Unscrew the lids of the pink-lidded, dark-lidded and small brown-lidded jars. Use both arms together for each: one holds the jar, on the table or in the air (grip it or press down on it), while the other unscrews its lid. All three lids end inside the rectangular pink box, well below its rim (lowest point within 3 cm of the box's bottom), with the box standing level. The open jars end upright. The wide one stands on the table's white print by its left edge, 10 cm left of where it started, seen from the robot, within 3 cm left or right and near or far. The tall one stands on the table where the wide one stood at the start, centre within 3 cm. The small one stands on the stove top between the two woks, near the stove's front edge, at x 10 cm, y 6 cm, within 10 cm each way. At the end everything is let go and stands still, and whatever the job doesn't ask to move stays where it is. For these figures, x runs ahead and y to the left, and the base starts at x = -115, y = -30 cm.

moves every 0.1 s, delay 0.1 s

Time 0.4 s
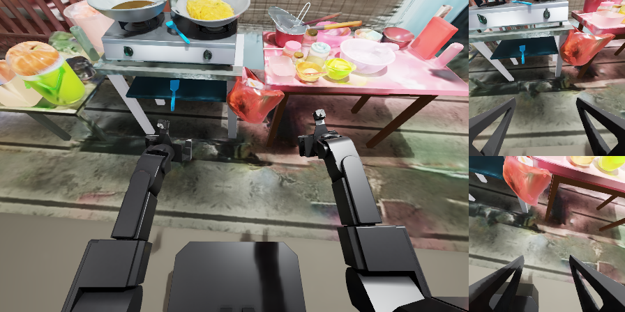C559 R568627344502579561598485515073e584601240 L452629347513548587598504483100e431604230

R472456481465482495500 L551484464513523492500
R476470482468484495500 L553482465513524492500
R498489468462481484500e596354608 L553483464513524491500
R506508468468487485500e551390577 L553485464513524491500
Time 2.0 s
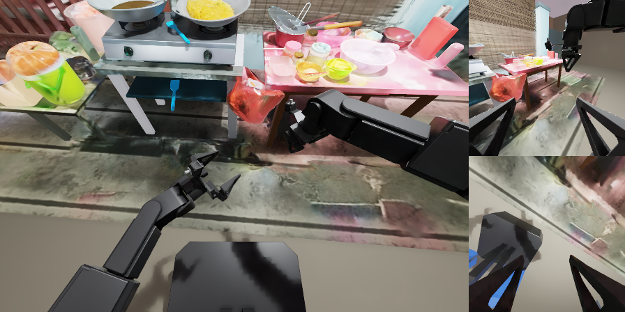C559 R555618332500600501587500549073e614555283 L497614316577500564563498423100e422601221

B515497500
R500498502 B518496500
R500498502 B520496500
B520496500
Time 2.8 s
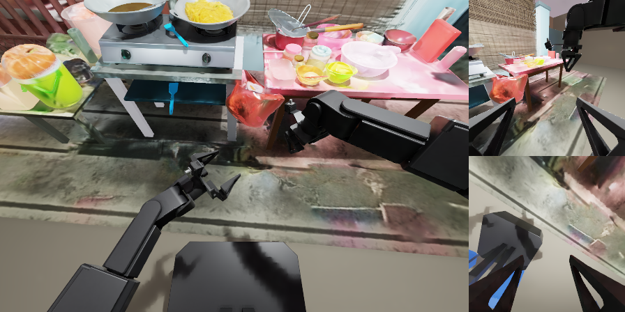C560 R556620329500600501586500550073e616557282 L499617313577500564564499423100e425603217

B520495500
B520495500
B520495500
B520495500
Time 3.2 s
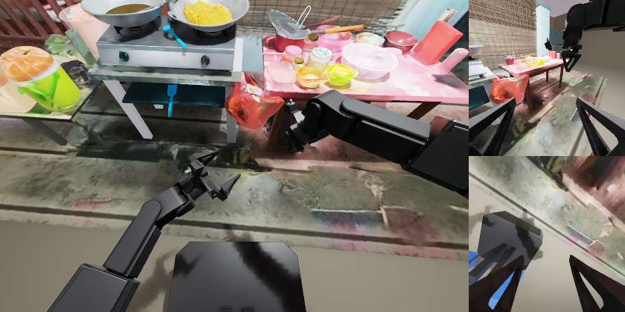C559 R558618328500600501586500552073e620554281 L502615311576500565565499424100e429601213

B519495500
B519496500
B519496500
B520496500
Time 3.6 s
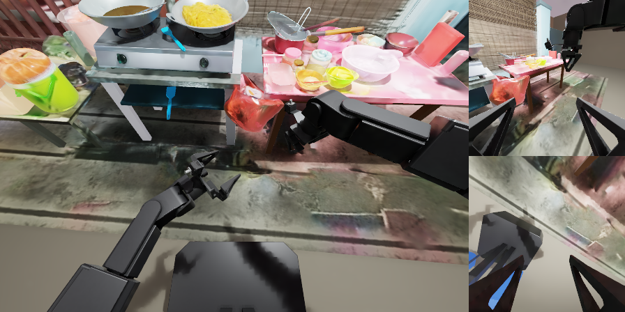C559 R554619332500600501586500551073e615556285 L497616316576500565565499424100e423602219

B520495500
B520495500
B520495500
B520495500
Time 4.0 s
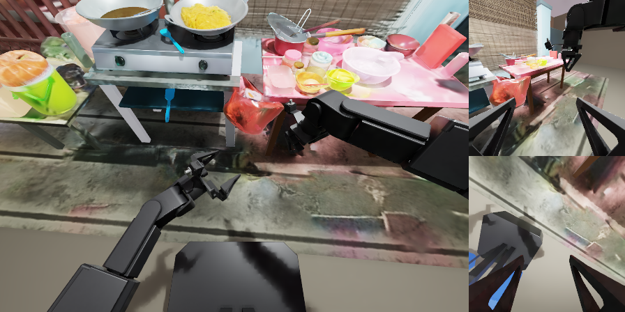C560 R552623332500600501586500551073e613559285 L495619315576500565565499424100e422606218

B520495500
B520495500
B520495500
B520495500
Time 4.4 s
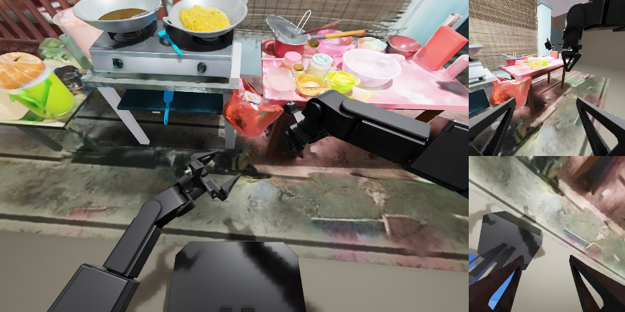C560 R550622333500600501586500551073e611559286 L494619316576500565565499424100e420606219

B520496500
B519496500
B519496500
B519495500
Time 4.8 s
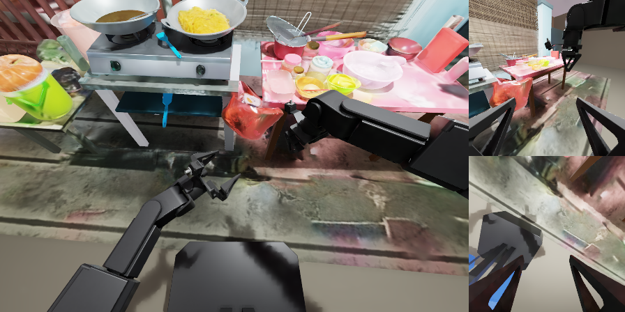C559 R555619331500600501586500550073e616556283 L498616315577500564564499423100e424603218

B520495500
B520495500
B520495500
B520495500
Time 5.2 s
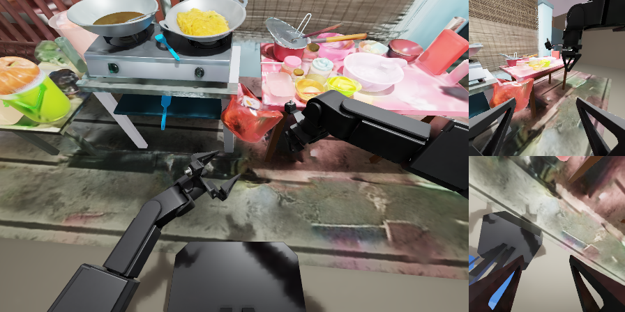C559 R556622336500600501585500552073e617558290 L499619319575500566566499425100e427605220

B520495500
B520495500
B520495500
B520495500
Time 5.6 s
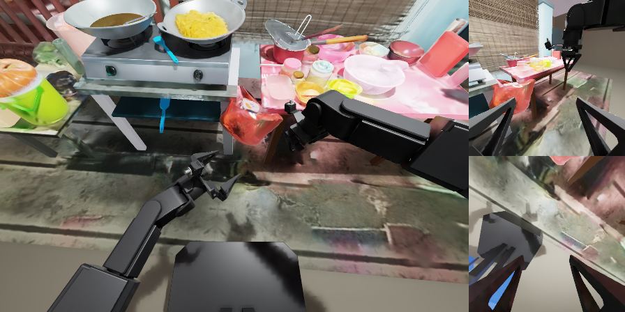C560 R553622330500600501586500551073e614558283 L496619314576500565565499424100e422605217

B520495500
B520496500
B520496500
B519496500
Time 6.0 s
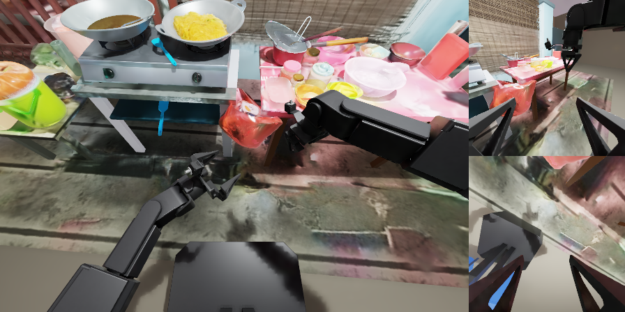C559 R553619331500600501586500551073e613556284 L496616315577500564564499423100e422603218

B519495500
B519495500
B520495500
B520495500
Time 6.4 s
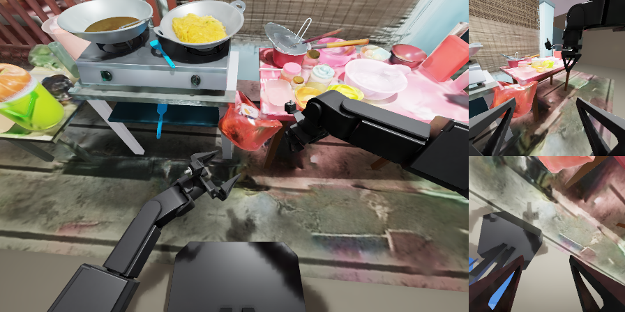C559 R554621332500600501586500550073e615558284 L497618316577500564564499423100e423604220

B520495500
B520495500
B520495500
B520495500
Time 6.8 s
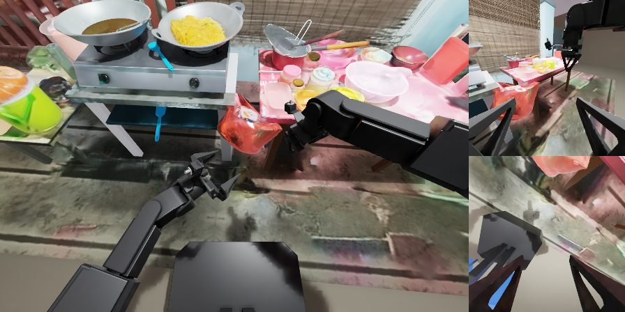C559 R555618331500600501587500550073e615555284 L498615316577500564564499423100e423601220

B520495500
B520496500
B520496500
B520496500
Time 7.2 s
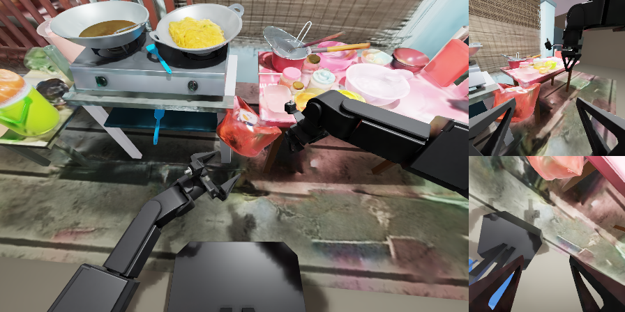C560 R555616332500600501586500551073e616553285 L498613315576500565565499424100e424599218

B520495500
B520495500
B520495500
B520495500
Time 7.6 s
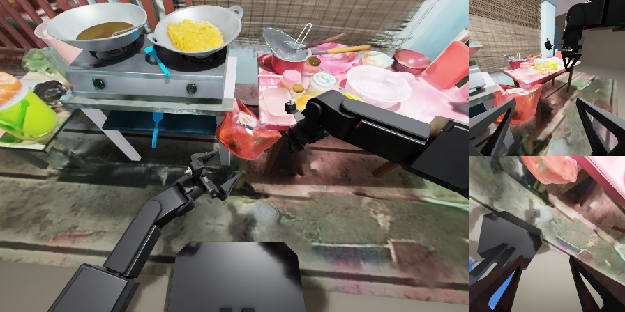C560 R555619332500600501586500551073e616556285 L498616315576500565565499424100e425602218

B519495500
B519495500
B519495500
B520495500
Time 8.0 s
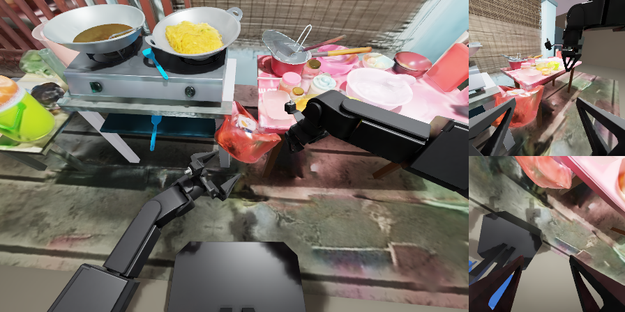C559 R555620329500600501586500551073e615557282 L498617313576500565565499424100e424604216

B520495500
B520495500
B520496500
B520496500
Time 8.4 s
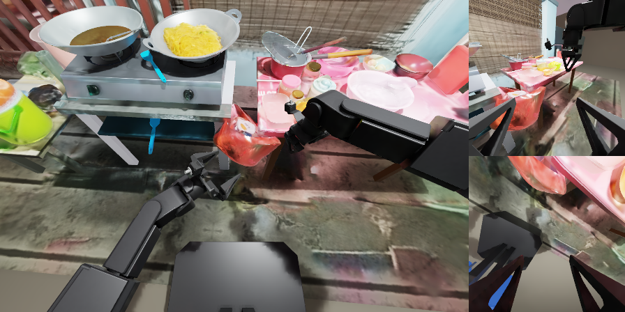C559 R553619331500600501586500551073e614556284 L497616315576500565565499424100e423603218

B520496500
B520495500
B520495500
B520495500
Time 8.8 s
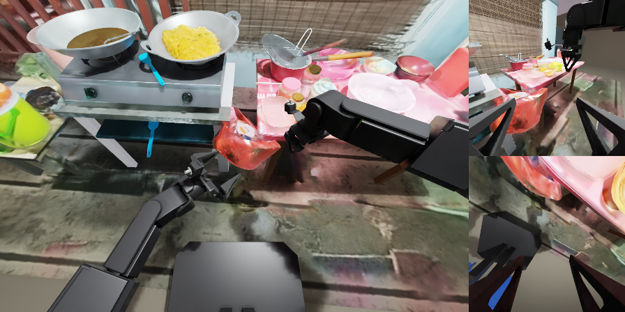C559 R555619330500600501587500550073e616556282 L499616314577500564564499423100e424603218

B520495500
B520495500
B519495500
B519495500
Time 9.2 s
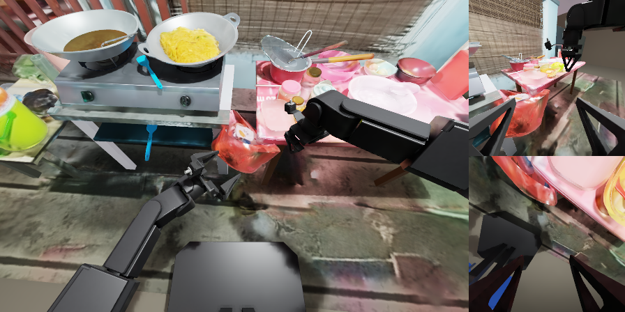C559 R557619333500600501586500551073e617556285 L500616317577500564564499423100e426603220

B519495500
B520495500
B520496500
B520496500
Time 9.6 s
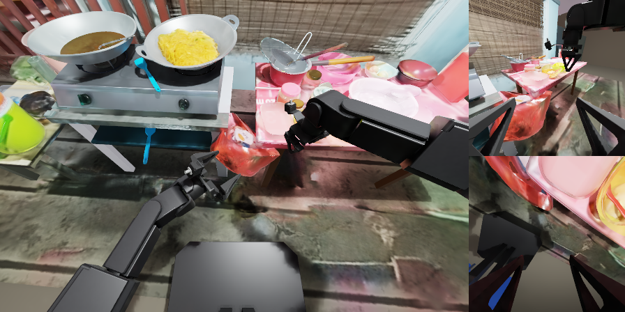C560 R553619334500600501585500553073e615556289 L496616317575500567567499425100e425603218

B520496500
B520495500
B520495500
B520495500
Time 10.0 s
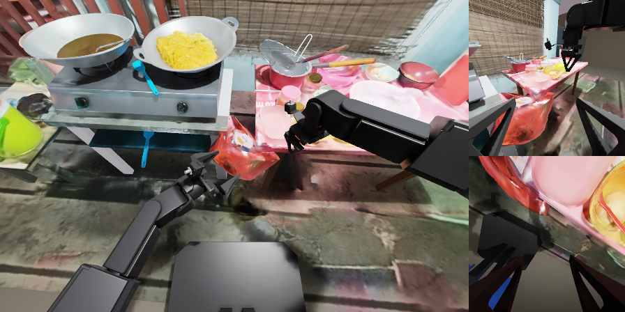C561 R555620330500600501586500552073e616557283 L499617313576500565565499424100e426603215

B520495500
B520495500
B520495500
B520495500
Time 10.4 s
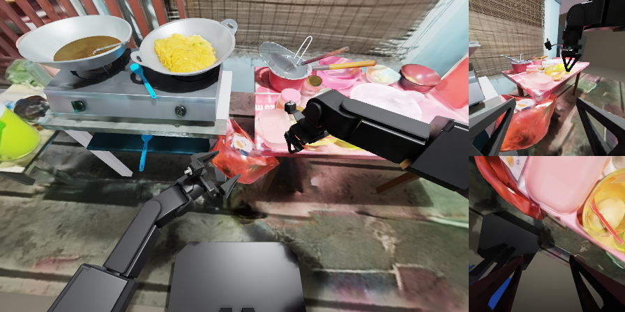C559 R556622336500600501586500551073e616559289 L499619320577500564564499423100e425606223

B519495500
B519495500
B519495500
B520496500
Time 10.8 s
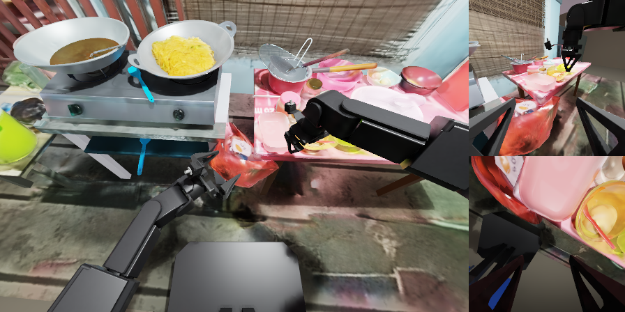C560 R556621332500600501586500551074e617558285 L499618315576500565565499424100e426604218

B520496500
B520496500
B520495500
B520495500
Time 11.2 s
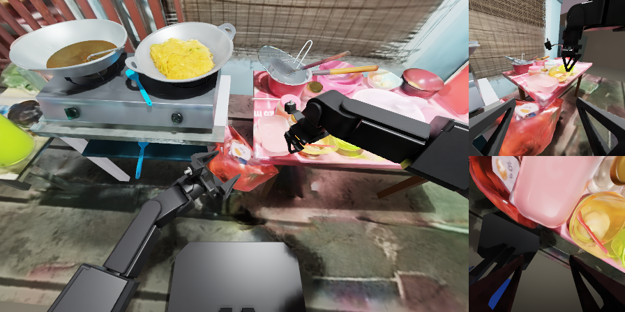C559 R553621330500600501587500549074e613558282 L496618315577500563563499423100e420604219

B520495500
B520495500
B520495500
B520495500
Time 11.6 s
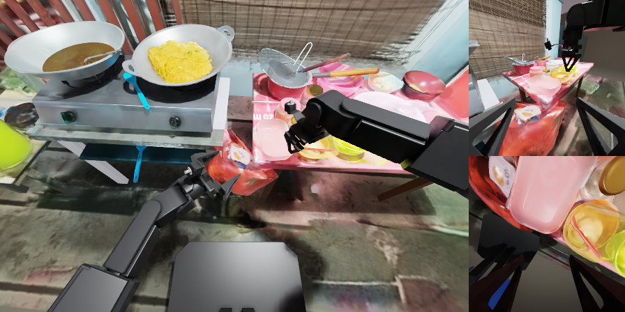C559 R556616330500600501586500551074e617553282 L499613314577500564564499423100e425599217

B519495500
B519495500
B519496500
B520496500
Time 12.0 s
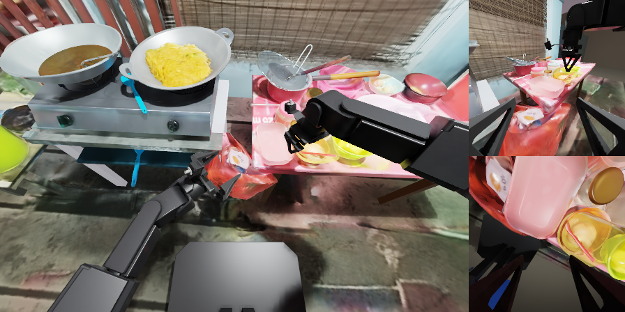C559 R555620329500600501586500550074e615557281 L498617313577500564564499423100e423603216

B520496500
B520495500
B520495500
B520495500
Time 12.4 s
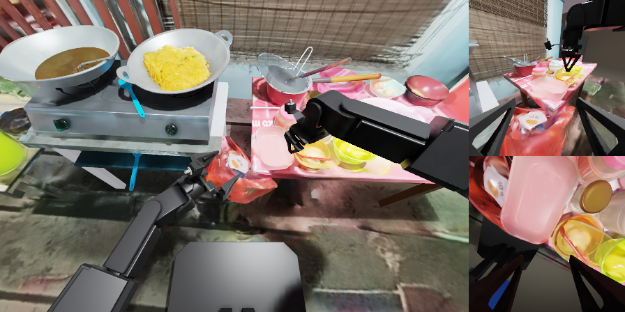C559 R554620331500600501586500551074e614556283 L497616314576500564564499424100e423603218

B520495500
B520495500
B520495500
B520495500
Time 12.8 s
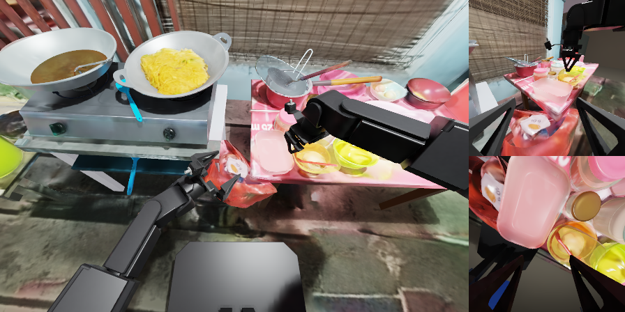C559 R554621331500600501586500551074e615557284 L497617315576500564564499424100e423604218

B520495500
B519495500
B519495500
B519496500
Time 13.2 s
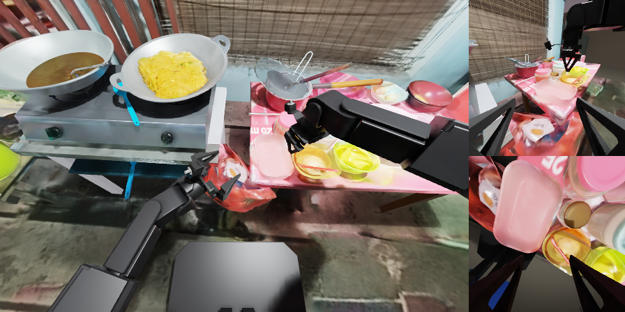C560 R554619329500600501586500551074e614556282 L497616313576500565565499424100e423602216

B520496500
B520496500
B520495500
B520495500
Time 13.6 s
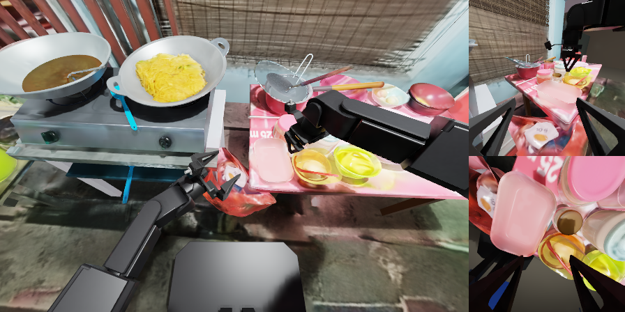C559 R555624333500600501586500552074e616561287 L498621316576500565565499424100e425607219

B520495500
B520495500
B520495500
B520495500
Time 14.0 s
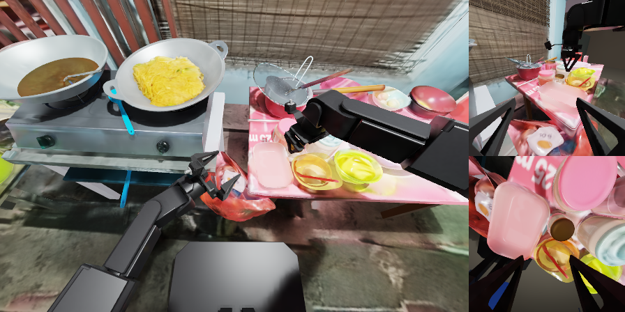C559 R558620326500600501586500551074e618557279 L501617310577500564564499423100e427603214

B515496500
B510497500
B505498500
hold
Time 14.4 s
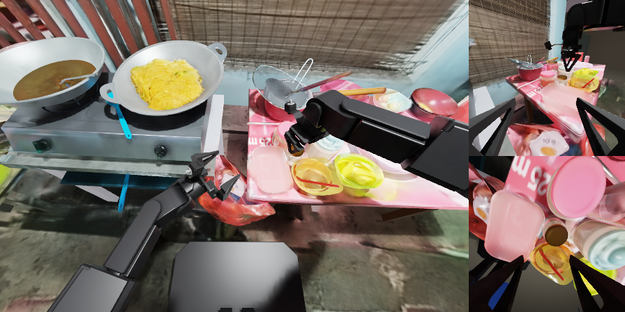C558 R552619333500600501586500551074e613556286 L495616316576500565565499424100e421602219

hold
hold
R503502504 L503501508
R505505508 L506503516
R509510512 L514508536
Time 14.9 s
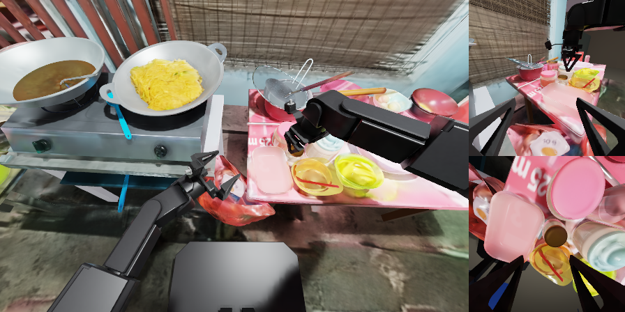C558 R552619333500600501585500552074e612555286 L495616317576500565565499424100e422603221

R511513516e497487511 L522512549
R507520512e494489512 L526512552
R507524508 L522515546
R502526501 L514514528
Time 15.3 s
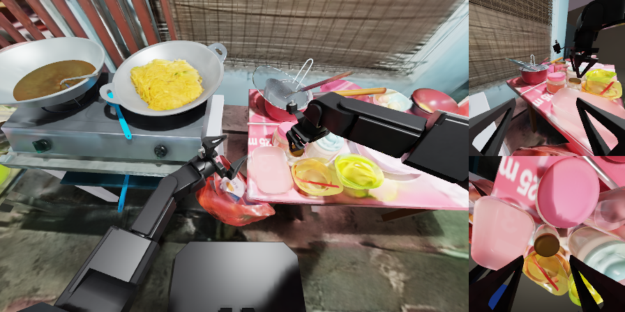C558 R555625338499600502586500551074e612553288 L501619335576499565565500424100e428604237

R498525498 L508511514
R498520494 L504505504
R499514493 L504504500
R498508496e497498504 L505500499
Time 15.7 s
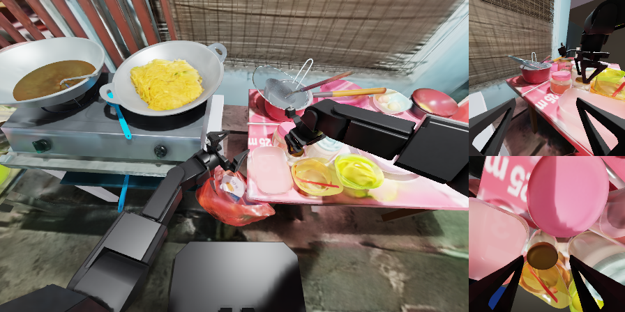C558 R556631339500600502586499550074e610555289 L503622341576501566566499424100e431604244

R497506496e497497504 L505499499
R499503497 L505499499
R498497504 L505499499
R498497504 L504499499
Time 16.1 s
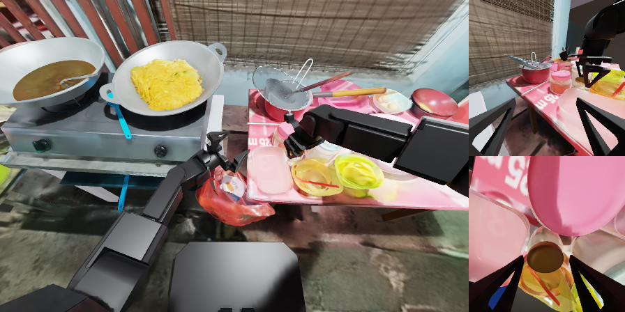C558 R556634337500600500586500551074e609555290 L503622341576500565565499424100e431604244

R498498503
R498498502
R499499501
hold
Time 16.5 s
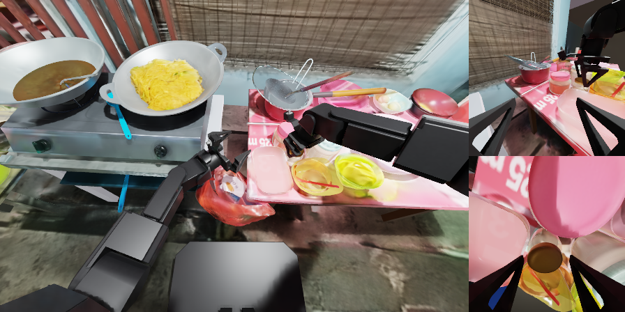C558 R555633338500600500586500551074e609554290 L504622341576500565565499424100e431604244

hold
R499500500500500500460
R499500500500500500460
R500500500500500500470
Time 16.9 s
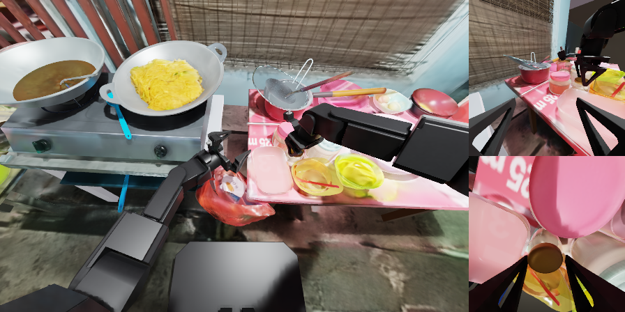C558 R555633338500600500586500551055e609554290 L504622341576500565565499424100e431604244

R501500500500500500480
R501500499500500500480
R501500499500500500480
R501495500
R502490500
R502471502
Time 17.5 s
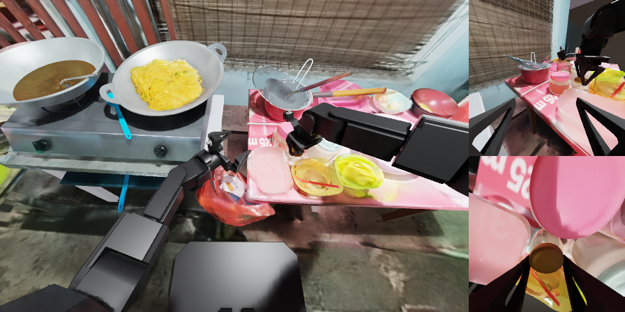C558 R555633338500600500586500551050e609554290 L504622341576500565565499424100e431604244

R500453503
R494446508
R487450508e502469512
R465469509501500502490e482480524 L502500502
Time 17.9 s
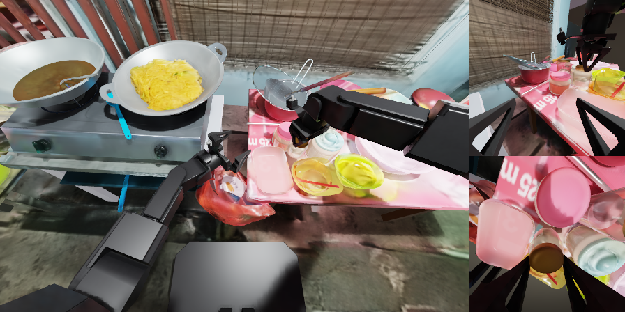C558 R553619339500600500587500550050e610549292 L504622341576500565565499424100e432604245

R451484513501500499490 L504500504
R441499523500507501490 L516500514500500500486
R446504533500515501490 L526499524500500500486
R466503542500521499490e447495528 L531498527500500499494
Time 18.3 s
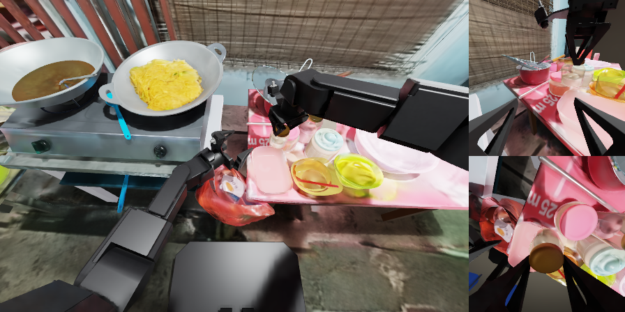C558 R535614345500600500590500543050e597545302 L508623344576501565565500424088e434604248

R475500544501522500490e451489524 L529500525
R491498532502514497490 L517505515
R497501514499507499490 L507506507
R501501504 L499505502
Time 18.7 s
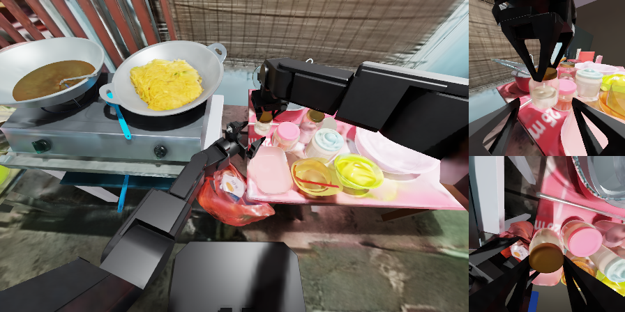C558 R525614358500600501598500521050e580544310 L518621352576499565565499424085e443602257

R501500502 L498504501
R498499500 L498501501
R497498500 L498501501
R498498499e499495502 L498501501
R497498499 L498501501
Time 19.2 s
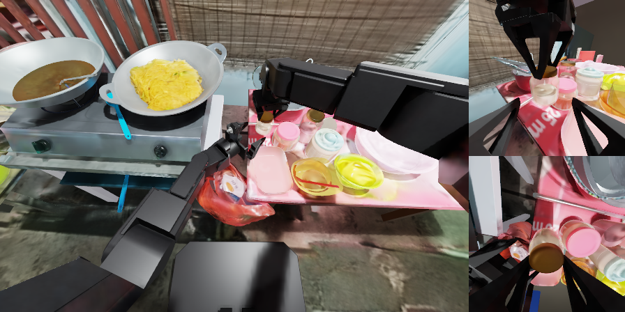C558 R526615359500600500598500518050e580544310 L518622352576500565565499424085e443602258

R500497502 L498500501
R499498501 L498500501
hold
hold
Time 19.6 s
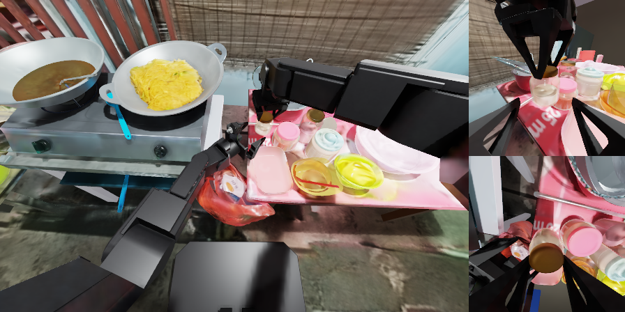C558 R526614359500600500598500519050e580544310 L518622353576500565565499424085e443602258

L503499504
L507499508
L513498513
Re499490503 L521497515
Re498488504 L521498512
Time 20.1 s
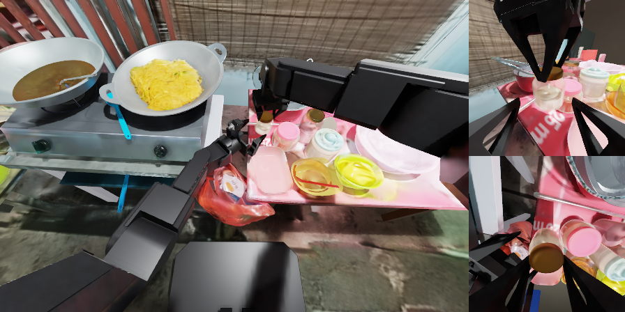C558 R525615359499600500598501518050e579543311 L520622357575500566566500425085e445601262

R503497503 L515500509
L507503504
L504503501
L503501499500500500460e497497504
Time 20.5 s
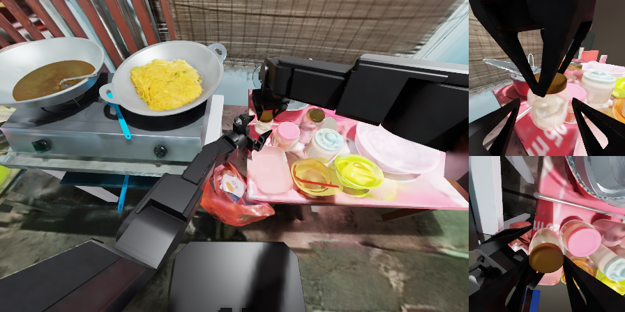C558 R525614359501600500598499519050e579541312 L524622360576500566566500424085e448599267

L503499499500501500460e497498503
L502498498500502500471
L500498499500500499481
L499499500500499499481
